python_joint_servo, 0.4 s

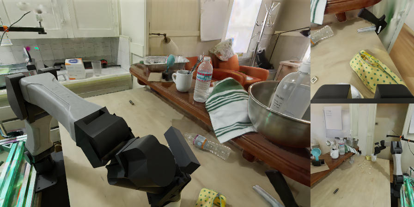R joints -65 118 106 -38 -38 -32, 298 -424 111, 78 -19 -60, -28 -96 -6, 8. Camera 125 -590 488, 48 74 -47, 85 -53 3
arm.servo_j([-1.126, 2.059, 1.855, -0.662, -0.668, -0.559])
arm.gripper.move(0.008)

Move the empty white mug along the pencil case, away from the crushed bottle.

arm.servo_j([-1.120, 2.025, 1.740, -0.561, -0.710, -0.556])
arm.gripper.move(0.000)
